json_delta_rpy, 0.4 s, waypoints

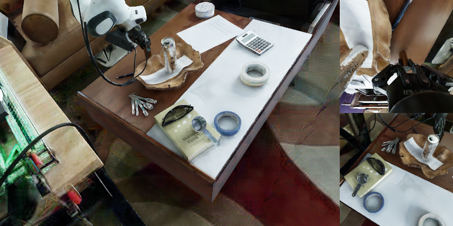R 602 220 66, 37 5 -93, -17 99 -1, 31. Camera 158 -594 721, 33 53 -78, 76 -64 -11

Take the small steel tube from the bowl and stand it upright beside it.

{"arm": {"position": {"x": 2.9, "y": 4.9, "z": -6.9}, "rotation": {"roll": 0.0, "pitch": 0.9, "yaw": 0.9}, "grip": 0.19}}
